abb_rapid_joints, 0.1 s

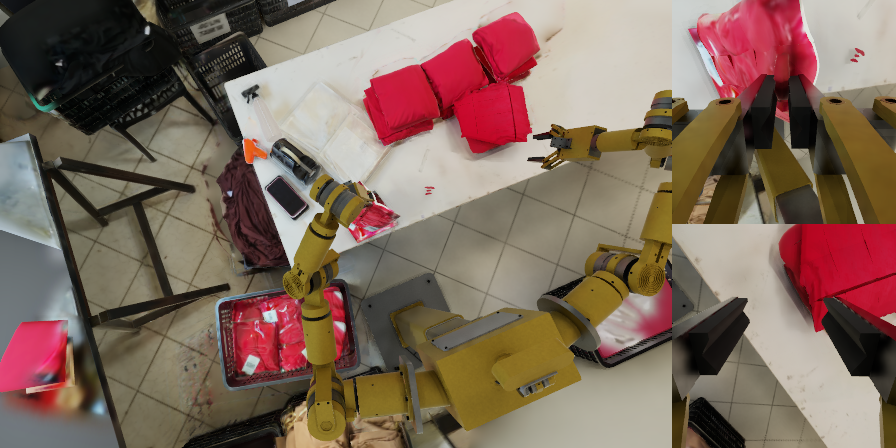R joints 19 36 38 -91 88 128 -7, 447 -422 250, 34 8 -94, 80 -54 25, 58. L joints -21 90 -37 -36 -85 113 -58, 490 129 234, -1 -34 -94, -3 -94 34, 9. Camera 281 304 1378, 16 -6 -99, -38 -93 -1
T_ROB_R: MoveAbsJ [19.2,36.3,37.5,-91.1,88.3,127.6,-7.0], vmax, fine, tool0;
T_ROB_R: g_MoveTo 57.6;
T_ROB_L: MoveAbsJ [-21.5,90.1,-36.9,-36.4,-85.3,113.1,-57.8], vmax, fine, tool0;
T_ROB_L: g_MoveTo 8.7;

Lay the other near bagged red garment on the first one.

T_ROB_R: g_MoveTo 59.7;
T_ROB_L: MoveAbsJ [-17.0,92.9,-35.8,-38.6,-83.9,108.7,-59.7], vmax, fine, tool0;
T_ROB_L: g_MoveTo 0.0;
